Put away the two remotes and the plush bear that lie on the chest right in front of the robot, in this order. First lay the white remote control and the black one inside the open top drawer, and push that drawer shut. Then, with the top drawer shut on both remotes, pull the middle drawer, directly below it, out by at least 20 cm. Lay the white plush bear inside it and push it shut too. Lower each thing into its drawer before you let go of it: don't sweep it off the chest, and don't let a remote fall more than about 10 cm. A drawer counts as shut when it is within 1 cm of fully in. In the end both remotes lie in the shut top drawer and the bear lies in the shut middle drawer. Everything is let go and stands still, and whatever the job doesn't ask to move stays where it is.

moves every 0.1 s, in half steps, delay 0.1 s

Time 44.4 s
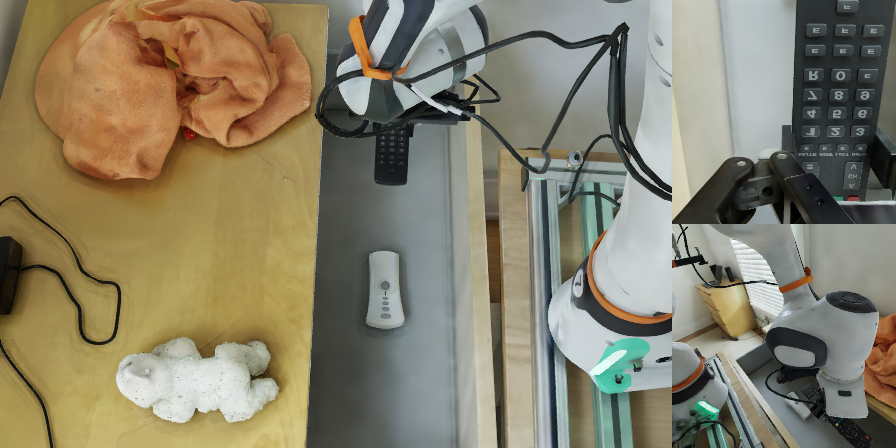C562 R527763431504600499400504508049e557604378

R494604535501492499490
R494586532501492499490
R494592532501492499490
R493596531501494499490
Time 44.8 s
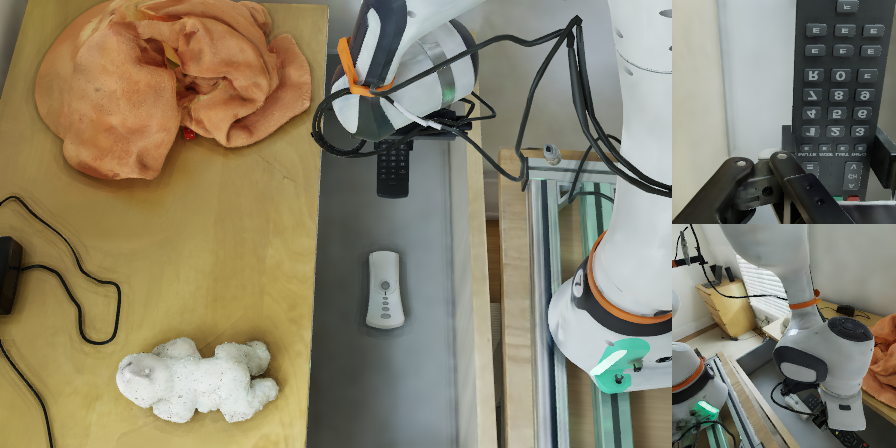C562 R527774432505600499400505505049e550611386

R490606528501494501490
R490588525
R490594525
R489598524
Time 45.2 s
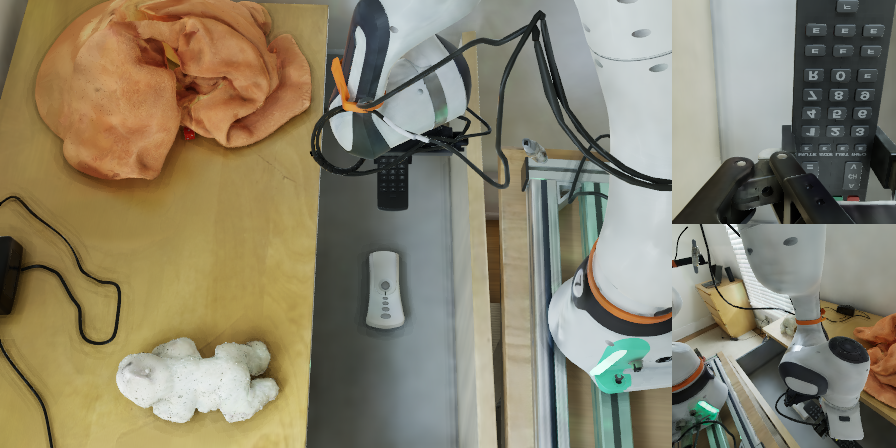C562 R528786433506600499400506504049e545620393

R488608522
R489590521
R491592519
R489586521501496504490
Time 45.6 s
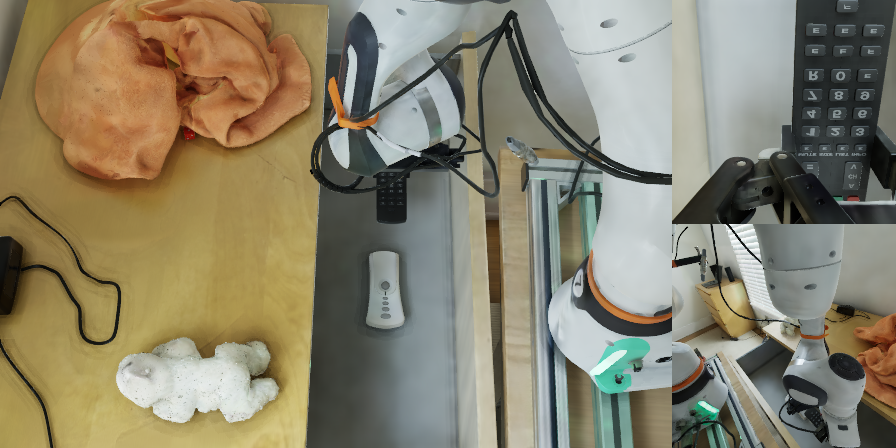C562 R528797434506600499400506503049e541630400

R488582519503496506490
R489576518503498506490
R491562517
R491554517
